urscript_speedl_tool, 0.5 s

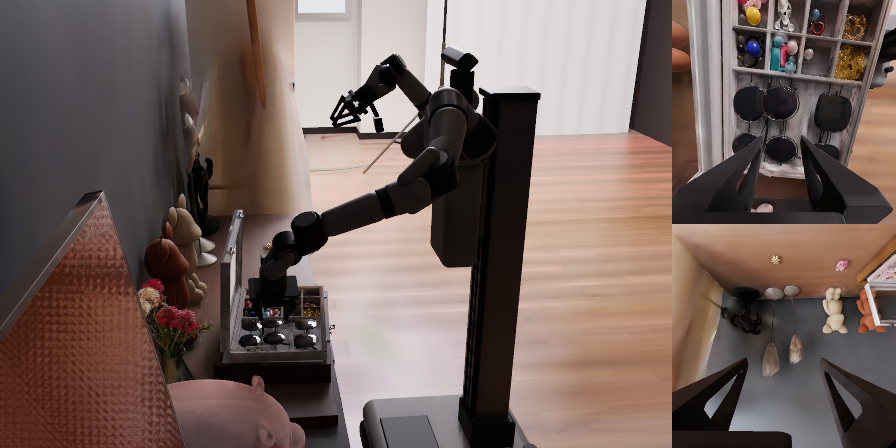R -2 439 2063, -78 62 -8, 8 -2 -100, 89. L -134 733 1413, -4 96 27, 99 0 15, 46. Camera 838, 0 34 94, 100 0 0

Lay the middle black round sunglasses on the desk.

speedl(in_tool([0.000, 0.000, 0.000, 0.00, 0.00, 0.00]), a=5) # right
rq_move(2) # right
speedl(in_tool([-0.002, 0.001, 0.017, 0.00, 0.00, 0.01]), a=5) # left
rq_move(127) # left
